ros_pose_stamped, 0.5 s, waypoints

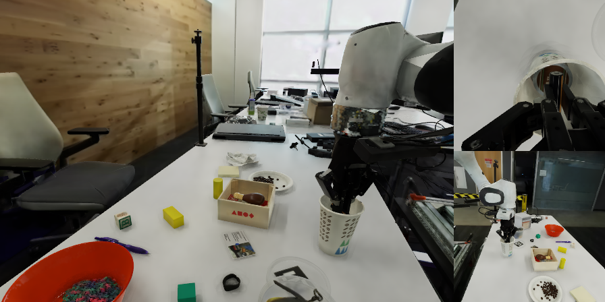R 341 85 102, -1 0 -100, 85 52 0, 14. Camera 447 580 384, 27 -90 -33, -96 -28 1
pose: {position: {x: 0.3407, y: 0.0850, z: 0.1019}, orientation: {x: -0.490, y: -0.872, z: 0.001, w: 0.003}}
gripper: {position: 0.0140}

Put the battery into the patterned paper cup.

pose: {position: {x: 0.3403, y: 0.0864, z: 0.0945}, orientation: {x: -0.501, y: -0.866, z: -0.001, w: 0.001}}
gripper: {position: 0.0000}
